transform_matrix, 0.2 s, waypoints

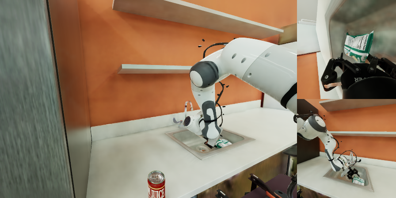R 541 -329 58, -4 -82 -57, 0 58 -82, 88. Camera -49 456 513, 92 -37 -13, -38 -93 -4
matrix: -0.999 -0.001 -0.045 0.541 0.036 0.575 -0.817 -0.329 0.027 -0.818 -0.575 0.058; gripper: 0.088

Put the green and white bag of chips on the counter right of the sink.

matrix: -0.999 -0.010 -0.052 0.539 0.036 0.587 -0.809 -0.343 0.039 -0.810 -0.585 0.051
